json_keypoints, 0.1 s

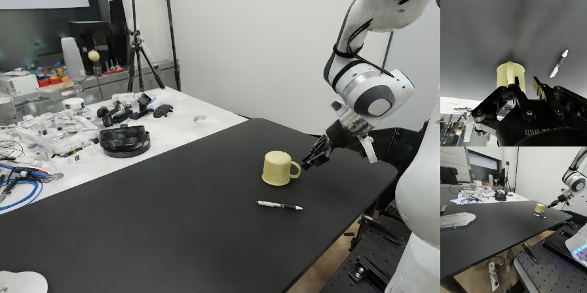R 390 -310 95, 51 27 -82, -47 88 0, 33. Camera 27 419 559, 63 -62 -47, -70 -72 0
{"arm": {"points": [328.8, -342.1, 193.2, 402.4, -333.2, 95.1, 377.4, -286.0, 95.2]}}

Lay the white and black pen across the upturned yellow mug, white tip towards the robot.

{"arm": {"points": [336.2, -292.7, 201.6, 396.0, -289.0, 94.2, 369.3, -242.6, 94.3]}}
